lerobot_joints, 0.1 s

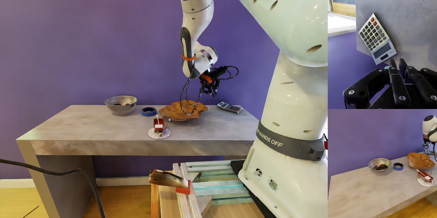R joints 47 44 -48 -119 -6 156 11, 618 -87 108, 14 -53 -84, -4 84 -54, 13. Camera -288 311 387, 92 -8 -37, -9 -100 0
{"j1.pos": 47.1, "j2.pos": 44.3, "j3.pos": -48.1, "j4.pos": -118.6, "j5.pos": -5.6, "j6.pos": 155.6, "j7.pos": 11.3, "grip.pos": 15}

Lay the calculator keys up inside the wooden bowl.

{"j1.pos": 46.2, "j2.pos": 46.5, "j3.pos": -47.9, "j4.pos": -116.5, "j5.pos": -6.3, "j6.pos": 154.6, "j7.pos": 11.2, "grip.pos": 15}
